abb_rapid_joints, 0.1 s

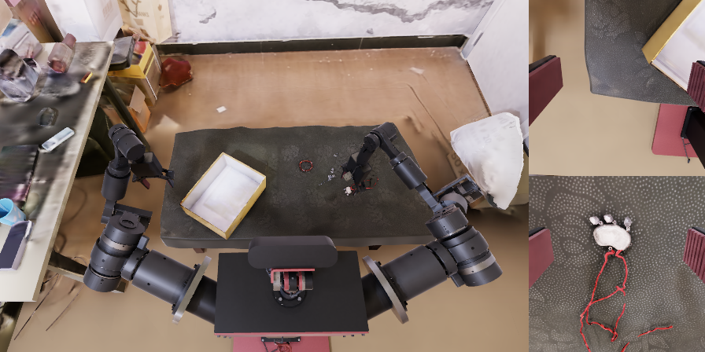R joints -69 60 85 -97 48 103 -79, 464 -324 54, 2 1 -100, 90 44 2, 86. L joints 50 71 -97 -112 -48 142 -50, 383 467 245, 2 -2 -100, 4 -100 2, 86. Camera -170 39 1327, 48 2 -88, -1 -100 -2
T_ROB_R: MoveAbsJ [-69.4,59.7,85.3,-96.8,47.6,103.5,-79.4], vmax, fine, tool0;
T_ROB_R: g_MoveTo 85.6;
T_ROB_L: MoveAbsJ [49.8,71.0,-96.6,-112.3,-47.7,141.8,-50.4], vmax, fine, tool0;
T_ROB_L: g_MoveTo 85.6;

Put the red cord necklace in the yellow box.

T_ROB_R: MoveAbsJ [-69.7,59.7,85.1,-96.4,47.4,102.9,-79.6], vmax, fine, tool0;
T_ROB_R: g_MoveTo 50.9;
